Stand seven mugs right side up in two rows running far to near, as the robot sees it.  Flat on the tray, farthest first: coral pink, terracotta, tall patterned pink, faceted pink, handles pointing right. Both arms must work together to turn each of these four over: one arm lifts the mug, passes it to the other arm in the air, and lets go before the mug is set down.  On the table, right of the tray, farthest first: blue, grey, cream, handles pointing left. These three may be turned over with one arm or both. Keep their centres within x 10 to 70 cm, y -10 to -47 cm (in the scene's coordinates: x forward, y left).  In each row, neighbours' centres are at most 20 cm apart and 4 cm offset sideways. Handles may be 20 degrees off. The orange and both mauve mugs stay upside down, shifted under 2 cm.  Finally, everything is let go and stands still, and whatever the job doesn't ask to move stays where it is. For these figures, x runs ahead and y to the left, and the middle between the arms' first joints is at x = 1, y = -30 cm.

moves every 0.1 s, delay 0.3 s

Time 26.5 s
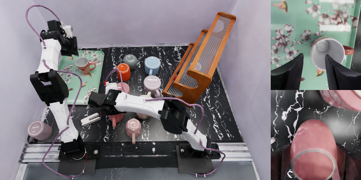C559 R473697335496587548599497515078 L407671417504577564599489508039

R470408504482514543490 L530431495539487467500
R468409511477514552490 L532448489534491466500
R465401517476513557490 L535463483530494465500
R465397523477510560490 L538472477526497464500
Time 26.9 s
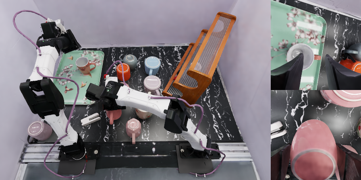C559 R470682336487590541599512506078 L416653415510549587589456514039

R468401525477507558490 L538473472525499463500
R478414528475506554490 L535472467524501462500
R485422532473506550490 L532473463524503461500
R495428535471507546490 L529474459522505461500
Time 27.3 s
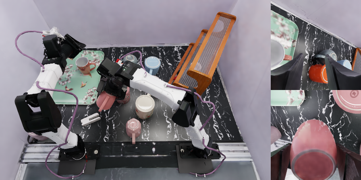C559 R465665347455585526584551480078 L427651406517526595568427508039

R501427537471509543490 L528475455521506460500
R505431533474509538490 L525474451519508461500
R508440528476508533490 L523474448518510462500
R506451518482504526490 L517477450515510466500
